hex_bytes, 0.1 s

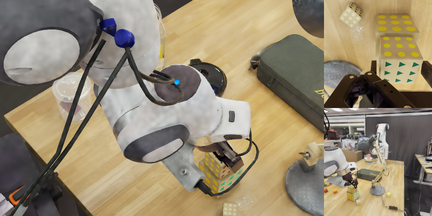R 126 884 577, 30 93 22, -60 0 80, 68. Camera 1000, 0 78 62, 100 0 0

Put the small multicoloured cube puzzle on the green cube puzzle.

7FE7EF8007F780480231F
